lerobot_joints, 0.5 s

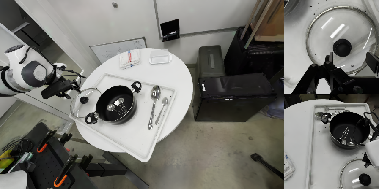R joints -3 32 22 -140 -30 170 -15, 411 220 158, -3 12 -99, -87 49 8, 66. Camera 391 -463 604, 35 49 -80, 52 -81 -26
{"j1.pos": -3.2, "j2.pos": 32.5, "j3.pos": 21.8, "j4.pos": -139.9, "j5.pos": -29.6, "j6.pos": 170.0, "j7.pos": -14.9, "grip.pos": 75}

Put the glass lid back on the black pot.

{"j1.pos": -0.4, "j2.pos": 35.4, "j3.pos": 19.8, "j4.pos": -137.8, "j5.pos": -29.7, "j6.pos": 172.7, "j7.pos": -13.3, "grip.pos": 75}
